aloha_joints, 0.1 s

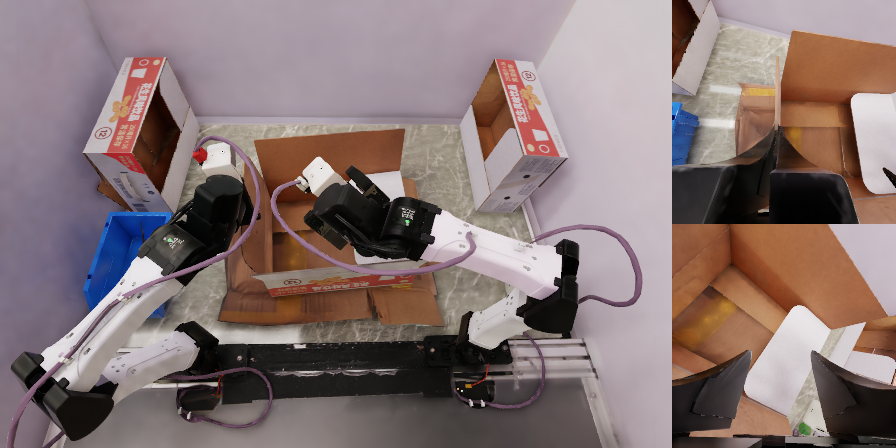R joints 68 85 87 -51 41 0, 230 -22 288, 81 23 -55, 53 -69 49, 83. L joints -38 53 58 -35 -30 -29, 265 185 279, 90 -7 -42, 2 -98 21, 2. Camera -191 45 943, 50 -6 -86, -5 -100 4
[-0.664, 0.933, 1.016, -0.613, -0.517, -0.509, 0.03, 1.195, 1.483, 1.523, -0.890, 0.715, 0.004, 0.99]

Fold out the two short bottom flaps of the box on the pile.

[-0.664, 0.933, 1.016, -0.613, -0.517, -0.509, 0.00, 1.162, 1.658, 1.633, -1.016, 0.931, 0.249, 1.00]
